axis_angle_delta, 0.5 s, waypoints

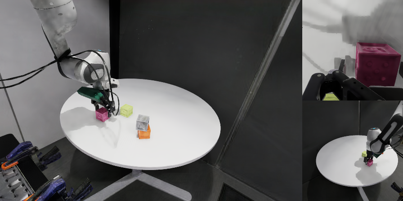R 558 116 27, 2 0 -100, -12 99 0, 84. Camera 104 -481 522, 74 48 -47, 59 -80 11

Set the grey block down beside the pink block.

position: 0.6 -7.5 9.0; rotation: 0.00 0.17 0.99 7.3; gripper: 8.4
